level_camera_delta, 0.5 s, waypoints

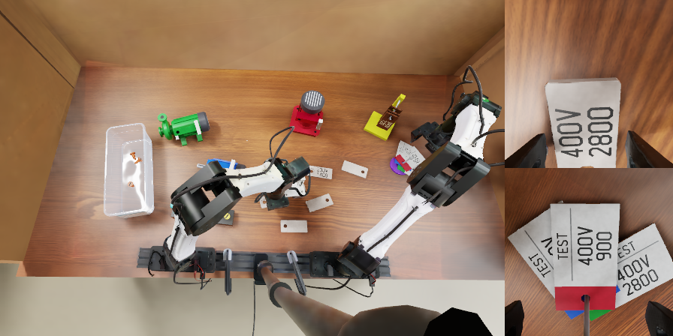R 559 840 385, -1 100 0, 50 1 -87, 79. L 63 914 241, 1 100 1, 23 0 -97, 49. Camera 930, -1 93 36, 100 1 0

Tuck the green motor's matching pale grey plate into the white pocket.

R500500500500500500501 L499501499500500500484
